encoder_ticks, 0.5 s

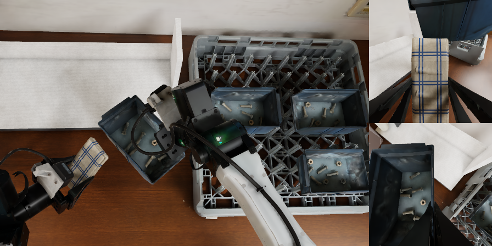R joints 25 102 93 -53 -11 -11, 387 -31 217, 34 38 -86, 64 -77 -9, 3. L joints 9 80 24 20 52 30, 317 159 135, 60 -72 -35, -76 -64 1, 61. Camera 150 9 953, 32 -11 -94, -4 -99 10
2331,3210,3107,1445,1919,1927,3,2151,2955,2316,2273,2643,2392,61

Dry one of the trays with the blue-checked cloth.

2333,3202,3139,1453,1919,1933,0,2151,2955,2317,2276,2643,2392,46
